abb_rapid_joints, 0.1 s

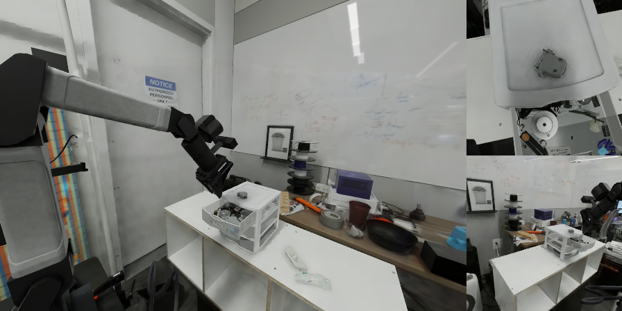R joints -7 89 76 -39 0 2, 381 -44 223, 61 -8 -79, -16 -99 -2, 40. Camera 49 -395 444, 75 63 -19, 64 -77 2
MoveAbsJ [-6.8,89.3,75.8,-38.7,0.4,2.4], vmax, fine, tool0;
g_MoveTo 39.9;

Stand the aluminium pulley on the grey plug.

MoveAbsJ [-6.7,88.0,73.4,-35.5,-0.1,0.8], vmax, fine, tool0;
g_MoveTo 39.7;
